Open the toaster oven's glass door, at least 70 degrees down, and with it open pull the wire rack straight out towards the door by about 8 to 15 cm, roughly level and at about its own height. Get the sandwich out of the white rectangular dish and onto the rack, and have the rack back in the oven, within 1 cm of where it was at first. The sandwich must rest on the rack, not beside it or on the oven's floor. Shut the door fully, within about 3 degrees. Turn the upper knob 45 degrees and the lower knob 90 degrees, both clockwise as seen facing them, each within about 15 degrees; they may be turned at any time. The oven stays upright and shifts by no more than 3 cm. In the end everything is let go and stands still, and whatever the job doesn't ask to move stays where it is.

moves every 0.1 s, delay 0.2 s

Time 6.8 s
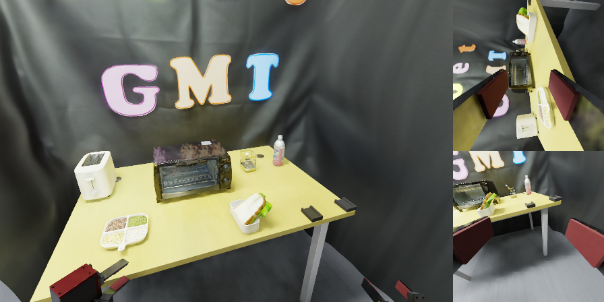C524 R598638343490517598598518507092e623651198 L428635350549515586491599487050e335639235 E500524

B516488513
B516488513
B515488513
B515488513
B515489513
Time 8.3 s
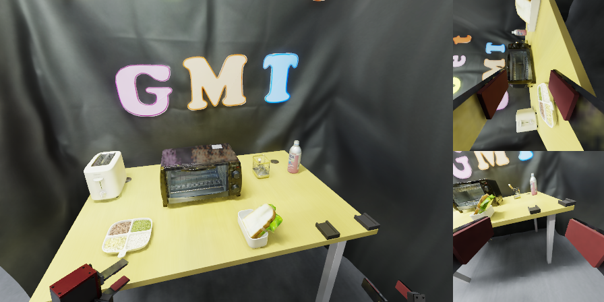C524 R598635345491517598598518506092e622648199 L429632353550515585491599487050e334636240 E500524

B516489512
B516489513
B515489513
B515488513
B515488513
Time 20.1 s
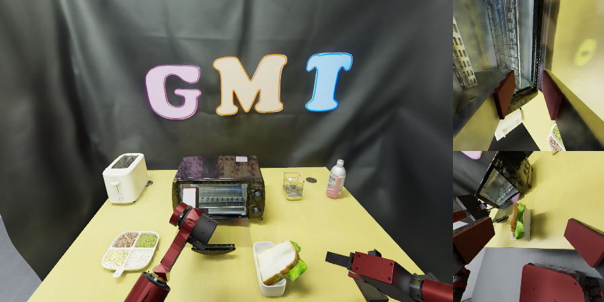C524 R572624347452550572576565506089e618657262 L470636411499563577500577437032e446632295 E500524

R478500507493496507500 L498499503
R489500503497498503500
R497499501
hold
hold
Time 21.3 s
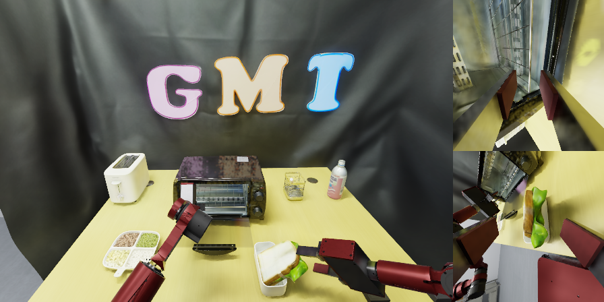C524 R555629355438551560564577500079e605657269 L466638421499561579500579439028e441630301 E500524

R486512513500500500490 L500505508501500500494
R486512513500500500491 L500504506501500500494
R489508510500500500494 L500502503
R492506507500500500495
R496503504500500500485 L500499500500500500493
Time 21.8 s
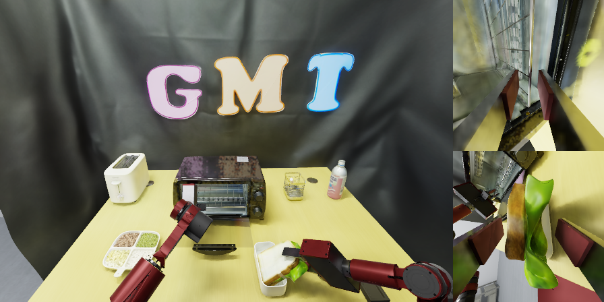C524 R547639364439552560564577499064e600658267 L466642427499561579500579439023e439629303 E500524

R499500501500500500485 L500500500500500500493
R500500500500500500485 L499500501500500501489
R500500500500500500485 L500499500500500500489
R500499500500500500485 L500500500500500500493
R499500500500500500485 L500500500500500500495
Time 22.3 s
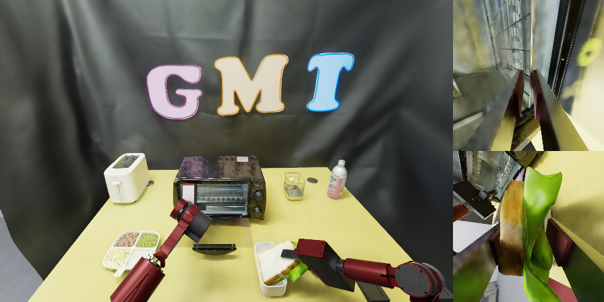C524 R545640365439552560564577499039e598658267 L466642427499561580500580439010e439628303 E500524

R500500500500500500485 L500499500500500500495
R500499500500500500485
R500500500500500500493
R500500500500500500493
R502493500500500500493 L500500497
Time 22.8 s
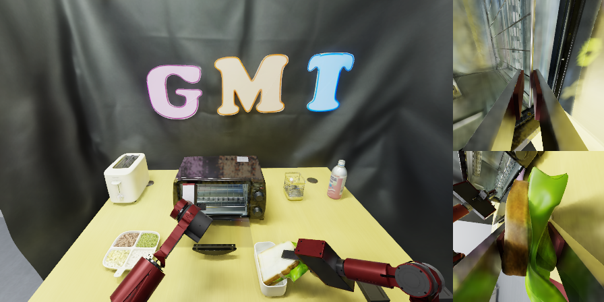C524 R545640365439552560564577499033e598657268 L466642427499561580500580439010e439629303 E500524

R504487500 L500500494
R505478499 L500500486
R507470499 L501500478
R505463497 L501502472
R501459495 L501502468
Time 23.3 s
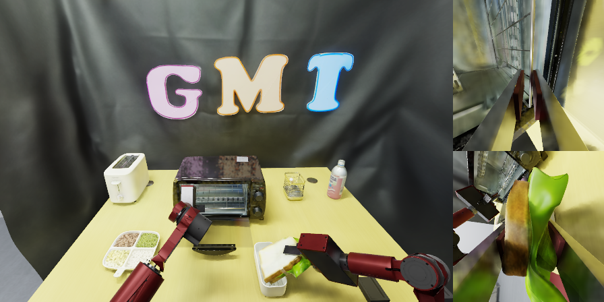C524 R546634365438552559564577499033e599656273 L465642423498560580500580440010e439631300 E500524

R500467496 L501502466
R501476497 L501501466
R500487499 L501501467
R499496500 L501502467
L501501475
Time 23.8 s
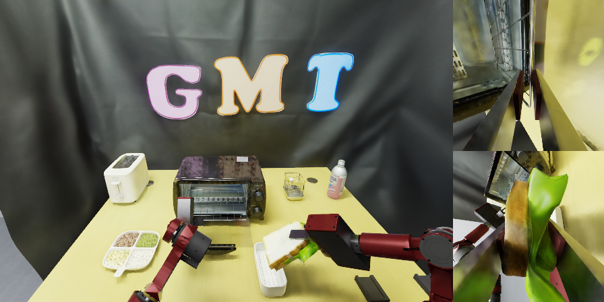C524 R548618363439552559564577499033e598649286 L465641406498560580500580440010e442640288 E500524

L501501483
L500501491
L500501498
hold
hold
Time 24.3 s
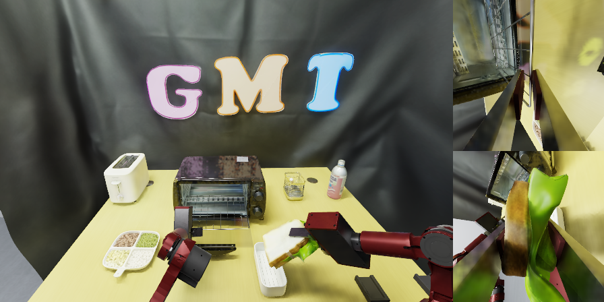C524 R547617363439552560564577500033e597649287 L466642396498560580500580440010e443644281 E500524

R492498506499503503490
R485497511498507506490
R474496517496512510490
R466495522495516513490
R463496523496517514490
R464498523496517514490
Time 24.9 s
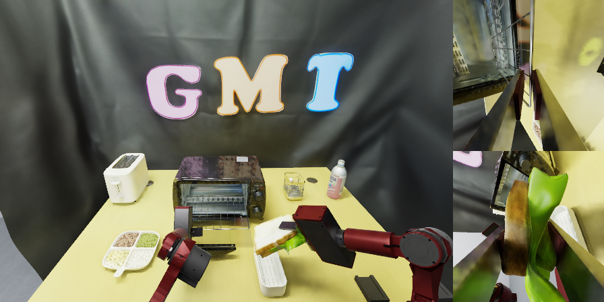C524 R541616368441548565556582489033e590649286 L466642396498560580500580440010e443644281 E500524

R458504530496514512490
R453509537496512510490
R454511540497511509490
R456511542497510508490
R466509538498506504490
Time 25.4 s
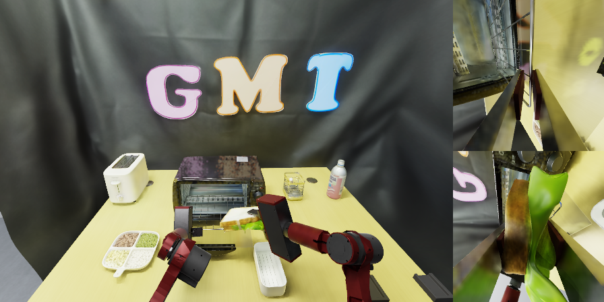C524 R517619386453541578526591467033e563646278 L466642396499560580500580440010e443644281 E500524

R473506533
R478505534
R480504535
R480503535
R479504535
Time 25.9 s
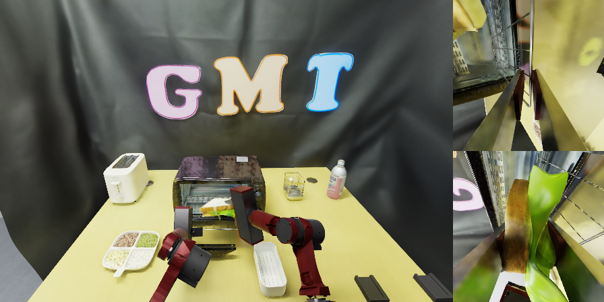C524 R500624406456541580519591464033e553637285 L466642396499560580500580440010e443644281 E500524

R484506527
R490507518
R495507509
R498505503
R499503501
